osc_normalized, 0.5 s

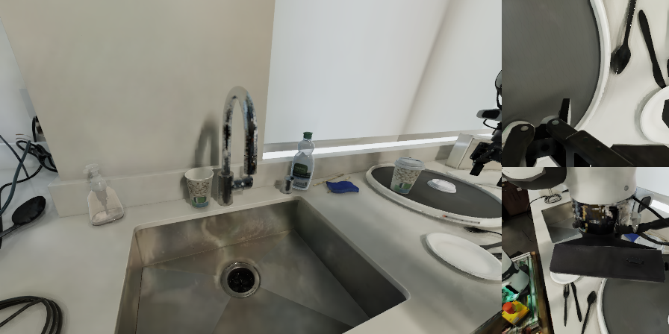R 355 -312 154, -2 10 -99, -84 54 7, 87. Camera 122 550 395, 84 -36 -40, -37 -93 5

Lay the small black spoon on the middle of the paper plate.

[-0.262, -0.082, -0.252, -0.075, -0.010, -0.109, -1.00]
